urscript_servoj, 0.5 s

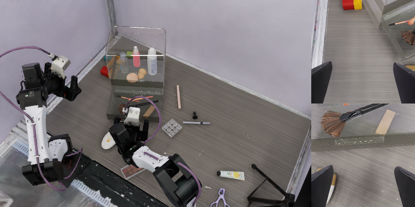R joints 72 103 60 11 43 26, 237 105 109, 83 39 -39, 41 -91 -5, 88. L joints 42 41 63 -59 36 25, 194 365 275, 87 1 -50, 0 -100 -1, 89. Camera -231 -288 1215, 47 28 -84, 51 -86 0
servoj([1.2580, 1.8009, 1.0499, 0.1845, 0.7485, 0.4530]) # right
rq_move(1) # right
servoj([0.7387, 0.7196, 1.0939, -1.0288, 0.6199, 0.4374]) # left
rq_move(0) # left

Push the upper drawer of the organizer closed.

servoj([1.2514, 1.9256, 0.9813, 0.5557, 0.7583, 0.2725]) # right
rq_move(0) # right
rq_move(1) # left
